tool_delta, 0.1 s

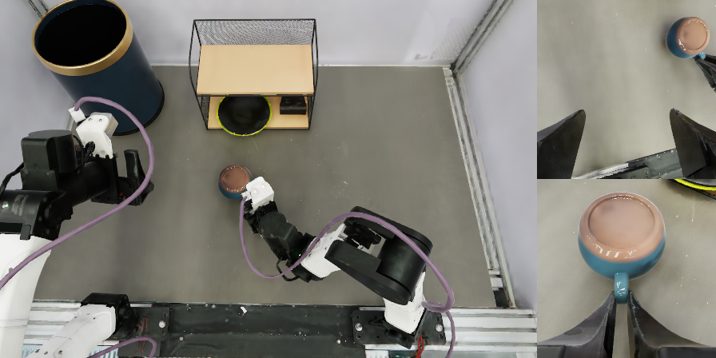R -60 859 318, -52 28 81, 84 0 54, 12. L -287 666 292, 26 72 65, 97 -17 -19, 88. Camera 906, -1 91 40, 100 1 0

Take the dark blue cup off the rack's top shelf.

R487502499500501501488 L500500500
